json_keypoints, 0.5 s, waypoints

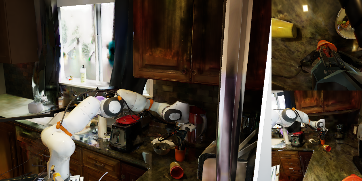R 733 224 57, -1 0 -100, 4 100 0, 26. Camera 224 -1252 810, 14 97 -22, 99 -14 0
{"arm": {"points": [734.7, 224.1, 176.5, 732.1, 200.8, 56.7, 734.1, 246.7, 56.5]}}

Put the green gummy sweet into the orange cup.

{"arm": {"points": [733.3, 224.1, 176.2, 732.2, 193.8, 56.2, 734.7, 254.6, 56.3]}}
